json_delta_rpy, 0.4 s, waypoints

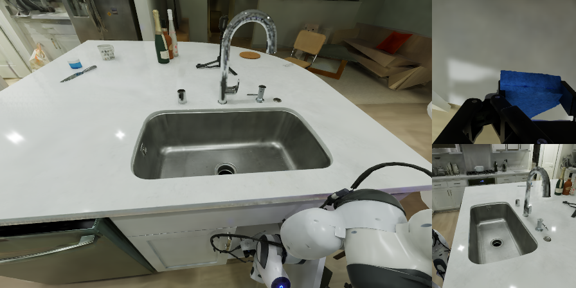R 506 41 270, 49 -43 -76, -46 -87 19, 62. Camera 445 428 1277, 49 -53 -69, -71 -70 3

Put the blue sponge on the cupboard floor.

{"arm": {"position": {"x": 10.3, "y": -53.1, "z": -9.2}, "rotation": {"roll": -2.9, "pitch": -6.0, "yaw": 0.2}, "grip": 0.25}}
